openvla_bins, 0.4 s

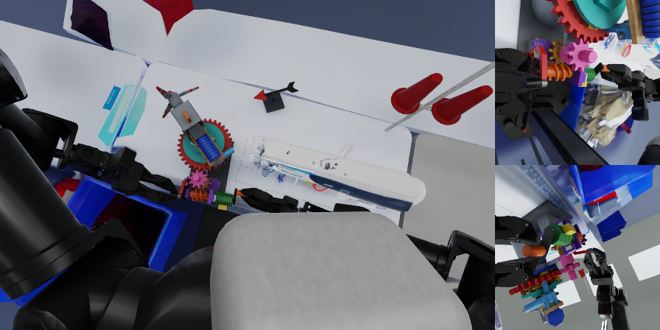R -10 89 743, -92 -35 18, 6 -58 -81, 19. L -223 89 720, 69 42 60, -15 88 -45, 15. Camera 863, 0 -20 -98

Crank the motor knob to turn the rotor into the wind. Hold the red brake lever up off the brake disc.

125 142 119 128 128 128 9 128 128 128 128 128 128 0
